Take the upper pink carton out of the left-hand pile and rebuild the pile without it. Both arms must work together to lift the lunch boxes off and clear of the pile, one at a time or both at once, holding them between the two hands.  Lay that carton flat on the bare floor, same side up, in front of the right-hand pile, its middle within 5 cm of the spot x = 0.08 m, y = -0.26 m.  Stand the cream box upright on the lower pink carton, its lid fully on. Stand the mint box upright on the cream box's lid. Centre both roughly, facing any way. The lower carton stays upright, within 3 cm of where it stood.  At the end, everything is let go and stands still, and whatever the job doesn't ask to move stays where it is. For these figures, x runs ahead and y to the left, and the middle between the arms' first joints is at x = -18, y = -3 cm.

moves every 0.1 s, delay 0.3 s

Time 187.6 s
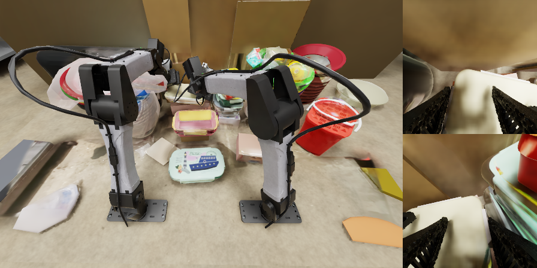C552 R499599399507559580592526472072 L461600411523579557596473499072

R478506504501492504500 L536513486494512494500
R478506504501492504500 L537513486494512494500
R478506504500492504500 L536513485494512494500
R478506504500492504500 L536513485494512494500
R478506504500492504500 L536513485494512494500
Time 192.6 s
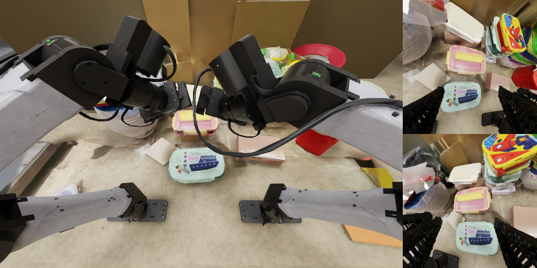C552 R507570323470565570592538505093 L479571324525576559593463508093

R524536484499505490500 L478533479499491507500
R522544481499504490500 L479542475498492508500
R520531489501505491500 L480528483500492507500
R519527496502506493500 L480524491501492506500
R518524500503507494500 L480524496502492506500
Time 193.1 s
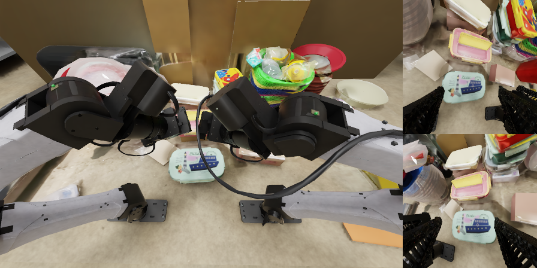C552 R508582313468568566593536507093 L478582312525578557592463510093

R518526501503506493500 L481527496502494507500
R517523501503505493500 L485521498503495506500
R517518503504505493500 L487514501503495505500
R517515504504505494500 L487511502503495505500
R516513504504505493500 L487510503503496505500
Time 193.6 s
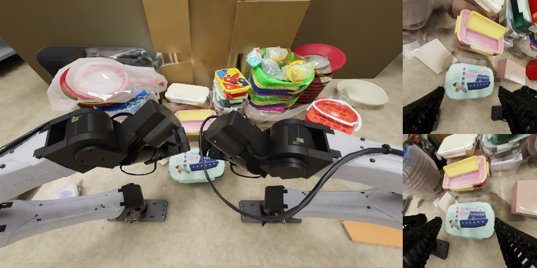C552 R509591310469569565593536506093 L476591308522579557592464513093

R516512505504505493500 L487510503503496505500
R516512505504505492500 L487509503503497506500
R517513505504505492500 L487509503504497506500
R518512505503505492500 L487509502504497506500
R518509505503505492500 L486506503503497506500
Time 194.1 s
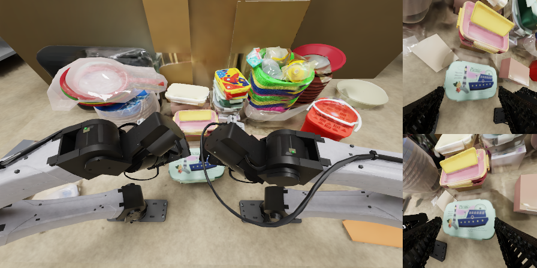C552 R509595309468568566592538505093 L476596308522579557592463515093

R518506506503504492500 L486503504503497506500
R518505506504504492500 L486501505503497506500
R518506506504504491500 L486501504503497506500
R518506506503504491500 L486502503503497507500
R518505506503504490500 L486502503503497507500
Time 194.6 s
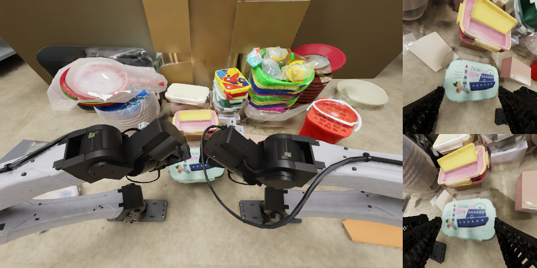C552 R509597309468568566592539505093 L477598307523578558592463514093

R517506505503504491500 L486502502502498507500
R515506503502503491500 L488503501501498506500
R512506501501501493500 L490503499500499505500
R508504500500501495500 L493503499499500504500
R504503500499500497500 L496502499
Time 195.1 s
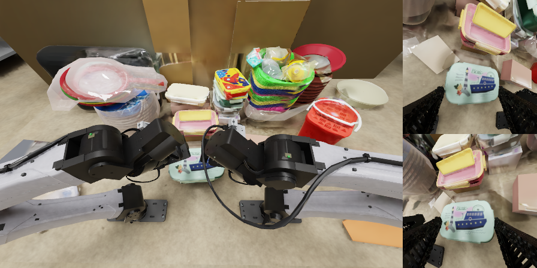C552 R511597310472567569593535503093 L475597308520577560592464515093

L498501499
hold
hold
hold
hold
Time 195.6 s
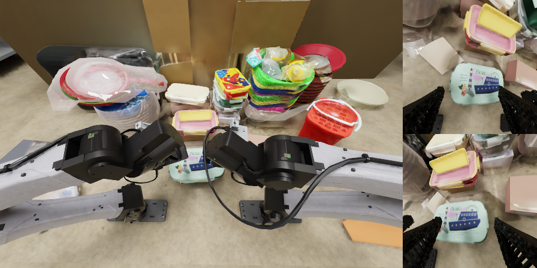C552 R513598310476568569595531502093 L473598308517578560593468516093

R498499499 L502500500
R498499499 L502500499
R498499499 L502500499
R498499499 L502500499
R498499499 L502500499
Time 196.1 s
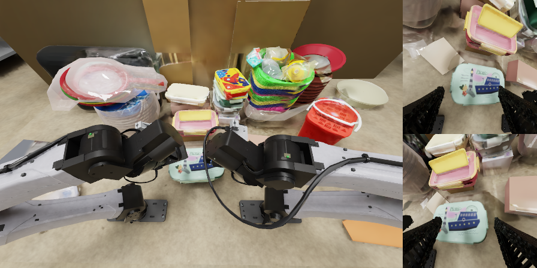C552 R513598310476568569595531503093 L473598308516578560594469516093

R498499499 L502500499
R498499499 L502500499
R499499500 L502500499
R499498500 L502500499
L502500499
R499505502502501500500 L502507504501499499500
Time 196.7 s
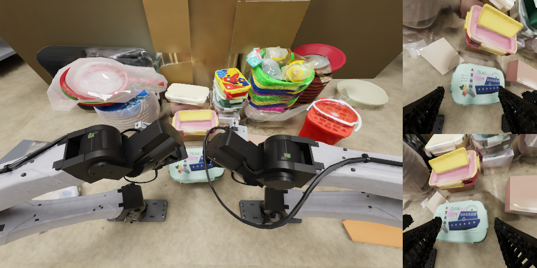C552 R513598310476568569595531503093 L473598308516578560594469516093

R499510504503502501500 L501513509503497499500
R499523507505503501500 L501525515505496499500
R501533510506506501500 L502529522507495499500
R500524509506505502500 L503518520507496498500
R498519509507505504500 L506514519508497497500
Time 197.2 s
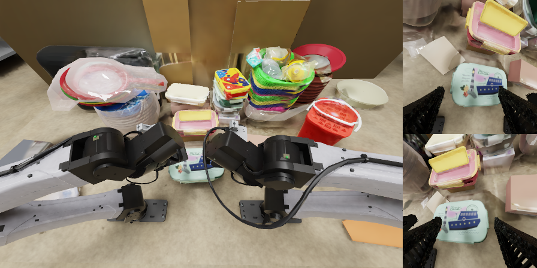C552 R513601310476568569595531503093 L472603309514579560594470518093

R497516509507505505500 L508512518508498497500
R499517508506505504500 L505514515507498498500
R498515507505505504500 L503512513507498499500
R497513506504504504500 L504509512506498498500
R499513505504504504500 L502509511506498499500
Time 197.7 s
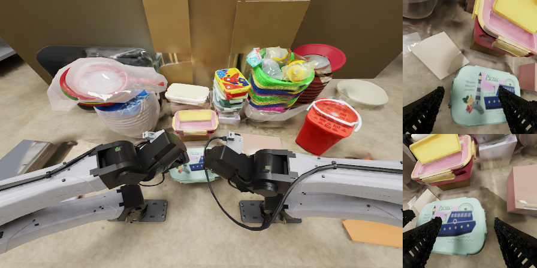C552 R514612312479567571596528501093 L472614313513577562593469520093

R500510504504503504500 L501506510505498500500
R500509504504503504500 L501505509505498500500
R500507504504503504500 L501504509505498500500
R501509504503503503500 L500506508505498500500
R501509504503503503500 L499506508504498501500
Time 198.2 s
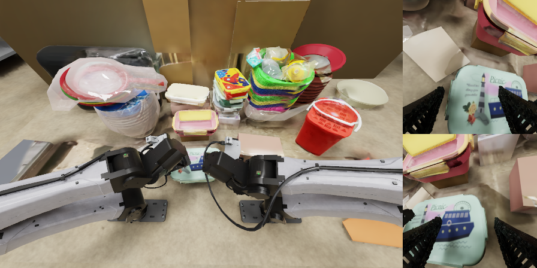C552 R513617312479566572596529501093 L473618314514576564592467519093

R501509503503503502500 L499506508504498501500
R501507503503503502500 L499503508504498501500
R502504503503503502500 L499500508504497501500
R502502503503503503500 L499498507504497501500
R503501503503503502500 L498498507504497501500
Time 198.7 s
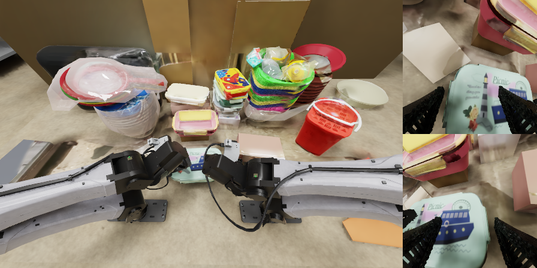C552 R513620312479566572596529501093 L473622314514576564592467519093

R504502503503503502500 L498497507504497500500
R504502502503503502500 L499497507504497500500
R503501502502503502500 L498498506504498500500
R501498502502502502500 L498499504503498501500
R499498501 L498500502
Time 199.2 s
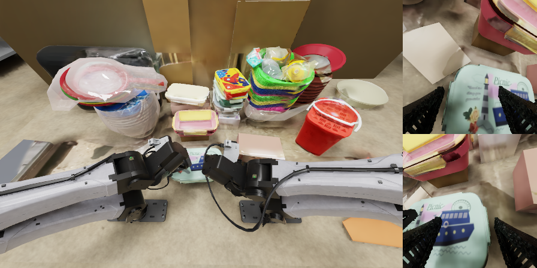C552 R513621313479565573595530501093 L473621314514575565592466519093

hold
hold
hold
hold
R497500499499500502490 L504500499499501497489
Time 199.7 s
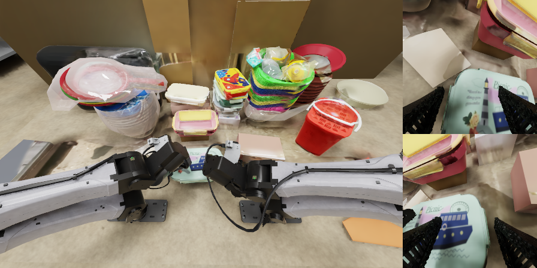C552 R514621313480563575595532499093 L473621316512573567592467520093

R494499499499499504490 L507499499500501495489
R493499499499499505494 L508499499500502494494
R491499498499499506488 L510500498500502493489
R489498497499498508488 L512499498500502492489
R489498497499498508494 L513497497499502491494
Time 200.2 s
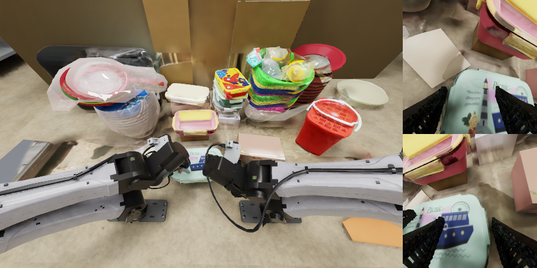C552 R513621313478562575594534499081 L473621316513572568592465520080

R488497497498498508500 L514496498499503491500
R488497497498497507500 L514495498499503491500
R488497497498497506500 L514495498499503491500
R488497497498497506500 L514496498499503491500
R488497497498497506500 L514496498499503492500
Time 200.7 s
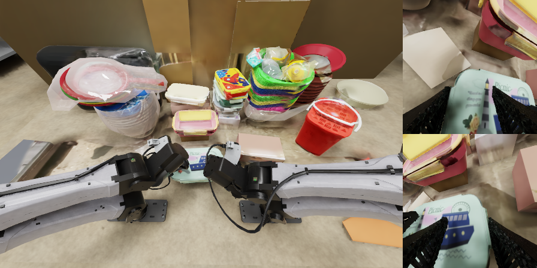C552 R513621313478561576593536499072 L473622316512572568591465520072

R488497497498497506500 L514496498499503492500
R488497497498497506500 L514496498499503492500
R489497498498498505500 L513495498499503492500
R489497498498498505500 L512495499499503493500
R489497498498498505500 L512496499499503494500
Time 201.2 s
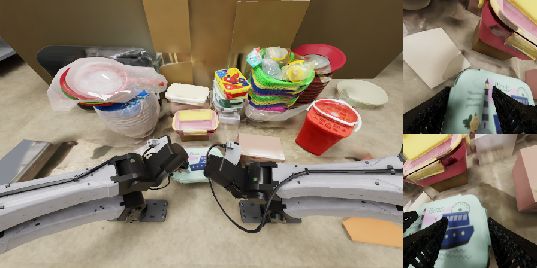C552 R513621313478561576593536499072 L473622316513571569591464520072

R489497498498498505500 L513496499499503494500
R489496498498498505500 L512496499499503494500
R482487499499497509500 L518488500499504491500
R475478500500496513500 L523481500500505489500
R474471500500496513500 L524474500500505488500
R473464500500496514500 L524468500500505488500
R473457500500496514500 L523461500500505488500
R473451500500496514500 L521456501500505488500
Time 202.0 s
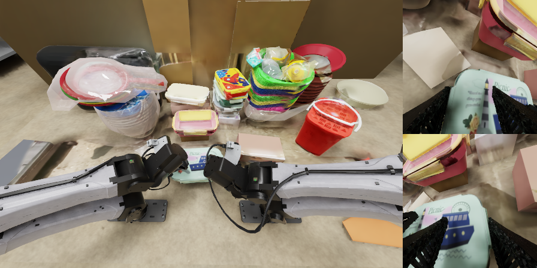C552 R513621313478561576593536499072 L473621316514572568591463520072

R474448499500495514500 L521453501501505488500
R475447499499495514500 L520452501501505488500
R476448499499495514500 L520453501501505489500
R476451499499495514500 L519455500500505489500
R476460499499495513500 L520464500500505489500
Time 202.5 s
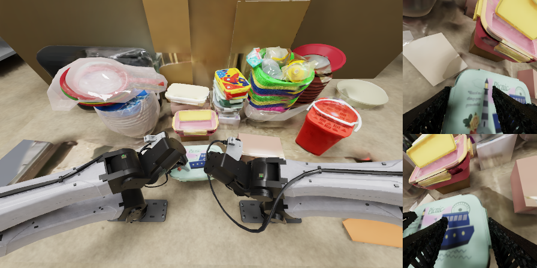C552 R513612313477561576593537499072 L473612316515572568590462520072

R476467499499495513500 L520473500500505489500
R476473499499495513500 L520479500500506489500
R476474500500495513500 L520479501501505490500
R476473500500496513500 L520479502501505490500
R476473500500496513500 L520479502502505490500
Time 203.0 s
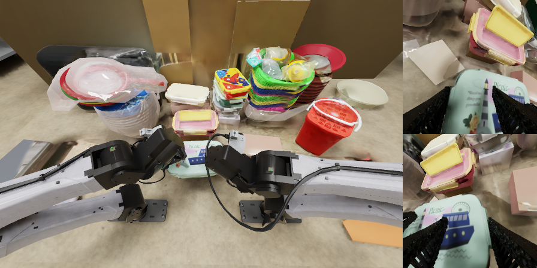C552 R513607313476562575593537499072 L473608315515572568590462520072

R476473500500496513500 L520479502502505490500
R476473501500496513500 L520479502502505490500
R474467501500495514500 L521475503502506490500
R473461501500494515500 L523471503503507491500
R473453501501494514500 L522464504502507491500
R474448502501493514500 L522459505502507492500
R475441503501493513500 L522451506501506492500
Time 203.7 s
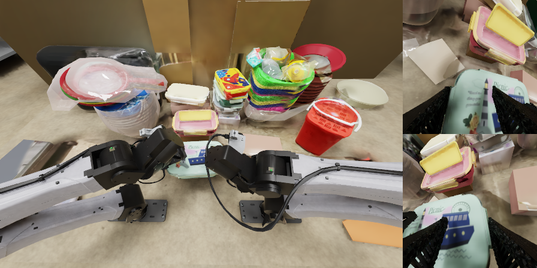C552 R513607313476562575593537498072 L473607315516572567590462520072

R476437503501493513500 L522446505501507491500
R476430504500493512500 L522438507500507491500
R476427505499492511500 L521435508500508491500
R477424512499492510500 L522431514499510492500
R477425516499492509500 L523432518498512493500
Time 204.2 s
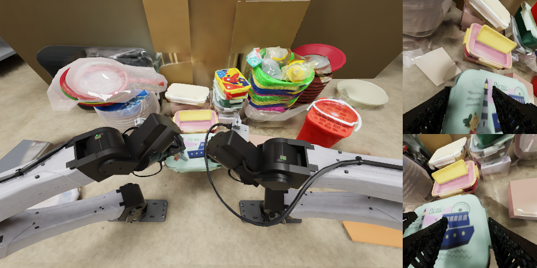C552 R513593315476561576592539498072 L472593317515571569590461520072

R477431523498492507500 L524437525497515494500
R478436528498491505500 L525442530496518495500
R477441532498491504500 L527448533496520496500
R477444534498490503500 L528451534495522496500
R476449537499490503500 L528456536496523496500
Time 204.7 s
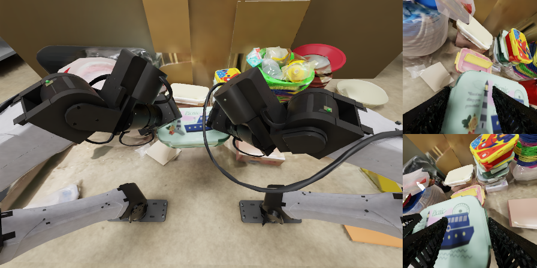C552 R513564326477558578590544493072 L472566330517570570588458521072

R474453540500490503500 L527460537497523496500
R470465537502489504500 L527469532499523495500
R468471532504488505500 L528477527501522494500
R466476529505488507500 L528482523502521494500
R464472532507489508500 L528480524503520493500
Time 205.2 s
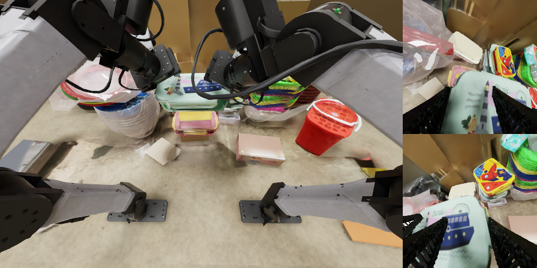C552 R513548344484559579590541488072 L472550351521570568590460514072

R465471540510491508500 L527481530505520493500
R466471546512493507500 L526484535506520492500
R467474548513494507500 L526488536506521492500
R466475550514494507500 L527488538507521492500
R466474550515494507500 L528487539508521492500
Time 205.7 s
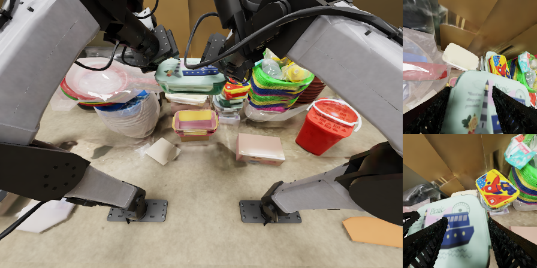C552 R511546354487557581591539487072 L471547363524568569591460508072

R465473550515494506500 L529486538509521492500
R464472550516494506500 L529486538509522492500
R464473550516494506500 L530486538509522492500
R464474550515493506500 L531487537509522492500
R463480549514493505500 L532494535507522492500
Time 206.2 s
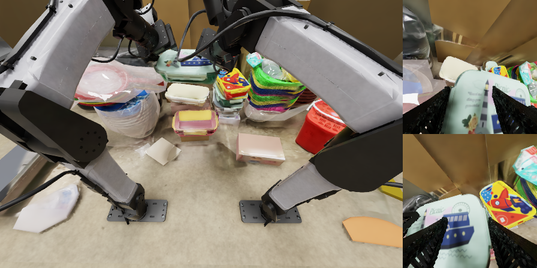C552 R507546373492551586591538486072 L468547384528563572591459500072

R461486547512493505500 L532501532505522493500
R461490542511493505500 L533505528503522493500
R463501534506494505500 L533517516498522494500
R464511526501494506500 L534527506493522495500
R466518520498495506500 L535534498489521496500
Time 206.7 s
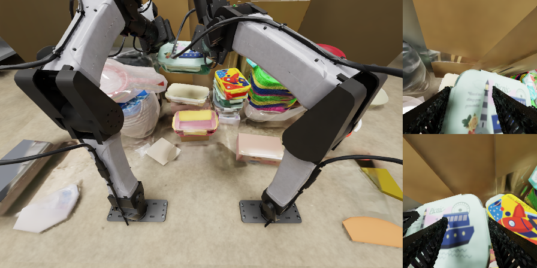C552 R503549389497546589591537484072 L464550402532558575591459493072

R465523518496495507500 L534538496488520497500
R465528515494494507500 L533544493486519498500
R466526513494494507500 L532542490485517498500
R469529510492494507500 L531544488485516501500
R472531508490494506500 L530545486484514504500
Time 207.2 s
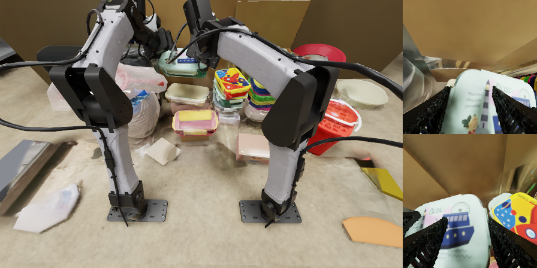C552 R500559395502551586591535478072 L462561409533564570592462492072

R473524505492493507500 L530537484486513504500
R473525505493492507500 L531529483489512503500
R473524505495492507500 L533522482493512502500
R473525506496492507500 L534518483495512501500
R472524505497492507500 L533513483495512500500
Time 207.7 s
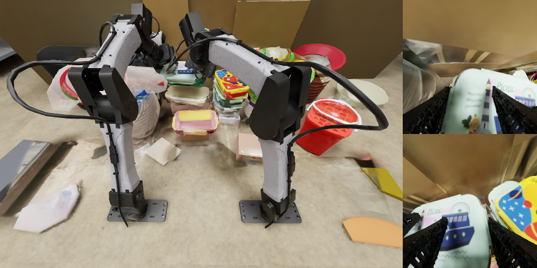C552 R499571397504560580591531472072 L461575411530573562594467494072

R475519504499492507500 L531502484499511499500
R477510504502493508500 L529499486501510499500
R477505505503493508500 L528498486501510498500
R477497505504493509500 L528493487502510498500
R477490506506493509500 L528487488504510498500
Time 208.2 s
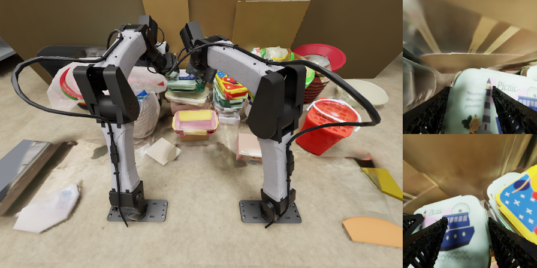C552 R499580397506564576592527470072 L462586410527578556595470495072

R478491505506493509500 L528489487503510498500
R478491504505493509500 L528491487502510498500
R478489504506493509500 L529494487501510498500
R478484504506493509500 L528495486500510498500
R478483504506493509500 L528495486499510498500
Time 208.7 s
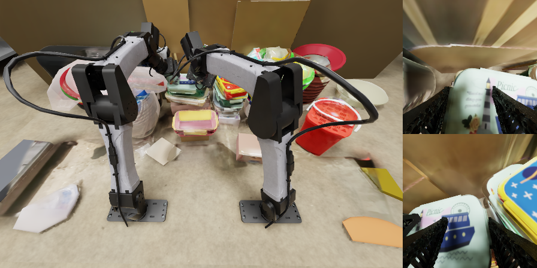C552 R500584397506565576592527470072 L462587410527577558596471494072

R478480504506493509500 L528495485498510498500
R478480504506493509500 L528495484498510498500
R478480504506493509500 L528495484498510498500
R478480504506493509500 L528496484498510498500
R478480503506493509500 L528495484498510498500
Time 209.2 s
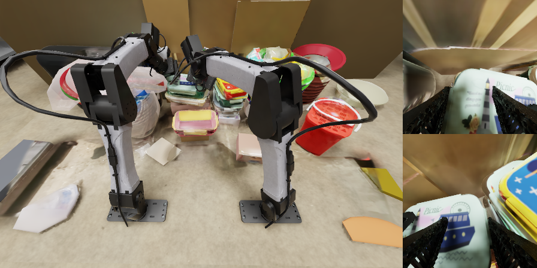C552 R499585398506565576592527470072 L462587411526576560596472493072

R478480503506493509500 L528495484498510498500
R478480503506493509500 L528495484497510497500
R485486503504495504510 L525493484497509500510
R491491503501496499510 L522490484498508502510
R504491502499499495517 L508493489498503506517
R516491500498503491512 L491496493499498510511
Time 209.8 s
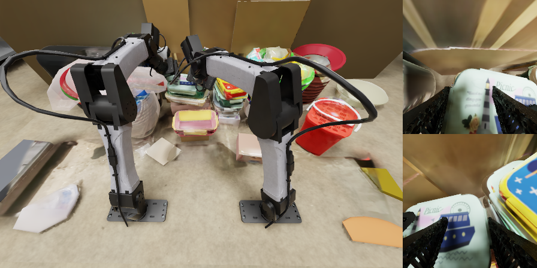C552 R499585398505564576592528471080 L463587411527576560596472493079

R514495500497502491506 L490497494499498509506
R514507497495502490500 L489498495499498507500
R512503497495501491500 L491490495499499505500
R510496498496501491500 L492482496500499505500
R508480498498501491500 L492467496502499504500
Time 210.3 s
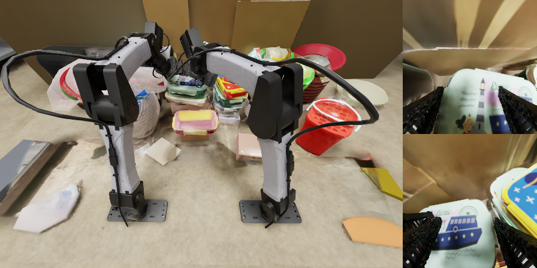C552 R498580398504563578591530471093 L465586411526576560596474492093

R507472497499501491500 L492461494501499503500
R508468489500501489500 L492460484500498503500
R509468480501501487500 L492464476499498502500
R511472476501501486500 L491477470496498502500
R512467474502501487500 L492470466498498501500
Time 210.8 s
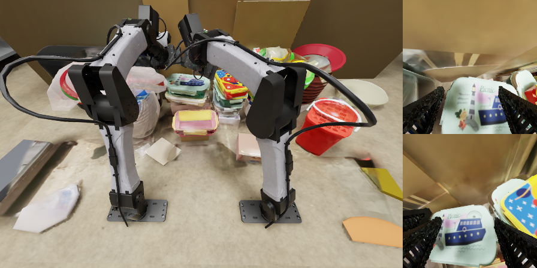C552 R497566398502557582590534474093 L465567413527566570596474488093

R514461476504502490500 L493463469501498500500
R515456479505502492500 L494463473503499499500
R517466484504502493500 L495477479
R518479488501502492500 L495491485
R518491491499503492500 L495500488496499502500
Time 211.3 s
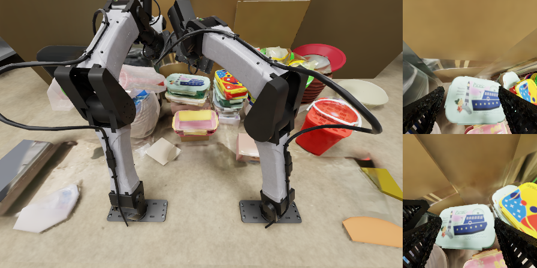C552 R493556392504553585592530477093 L464555406527562574595473488093

R517494493498502492500 L495502489495499502500
R516494493498502492500 L495502489495499502500
R516493493499502492500 L495502489495499502500
R514494494499502494500 L495504491496499502500
R511496496499502495500 L495507494496499502500
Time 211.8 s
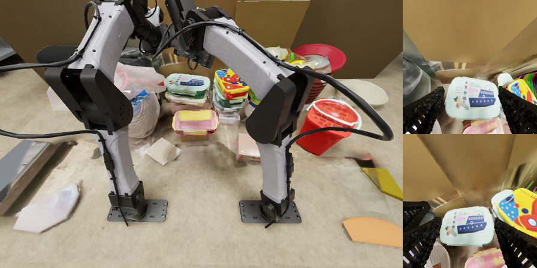C552 R494554391505552585593529477093 L464553405528561574595472488093

R507497497 L496506496497499502500
R505497499 L497504497
R502501500 L498501499
R501501501
hold
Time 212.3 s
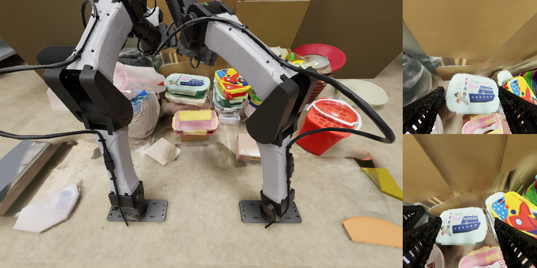C552 R497552389509552585594523475093 L464554403527564572595472489093

L499499501
L499499501
L499499501
L499499501
hold
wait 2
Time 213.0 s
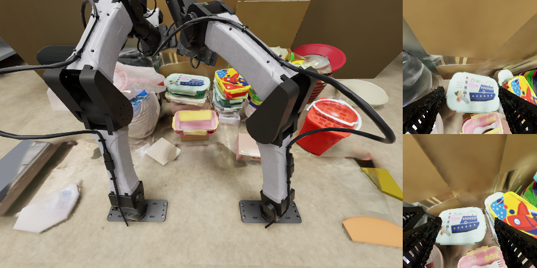C552 R497552389510552585594523475093 L464554403527565571596472489093

hold
hold
hold
hold
hold
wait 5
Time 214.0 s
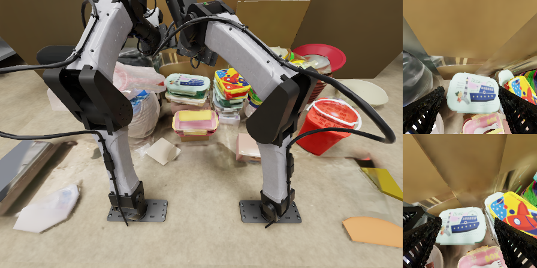C552 R497552389510552585594523475093 L463554403526564572596473489093

done
